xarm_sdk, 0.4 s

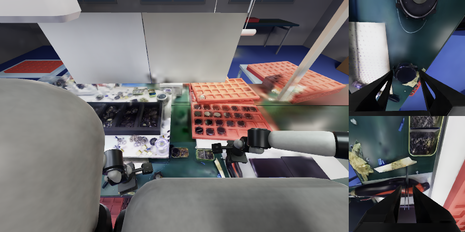R 332 -215 50, 1 2 -100, 99 -10 0, 26. L 235 256 16, -1 0 -100, -94 -35 1, 61. Base. Camera 65 60 634, 69 0 -72, 0 -100 0
right.set_servo_cartesian([331.6, -214.9, 50.0, 179.7, -1.1, 84.2])
right.set_gripper_position(242)
left.set_servo_cartesian([235.1, 255.9, 15.9, 179.3, 0.3, -69.7])
left.set_gripper_position(576)
base.move(0.0, 0.0, 0.0)

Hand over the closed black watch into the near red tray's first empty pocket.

right.set_gripper_position(107)
left.set_servo_cartesian([235.2, 255.8, 16.0, 179.2, 0.3, -69.7])
left.set_gripper_position(571)
